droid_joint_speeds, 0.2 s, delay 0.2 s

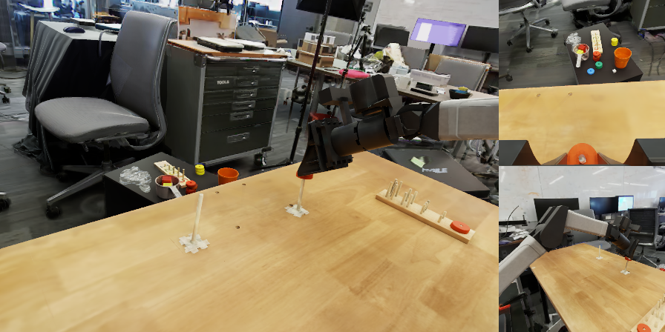R joints 3 146 127 -15 -4 5, 666 47 96, 82 11 -56, 6 -99 -11, 33. Camera 292 550 385, 67 -60 -43, -61 -78 13

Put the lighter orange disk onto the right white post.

[0.01, 0.01, -0.02, 0.01, 0.03, 0.00, 0.69]
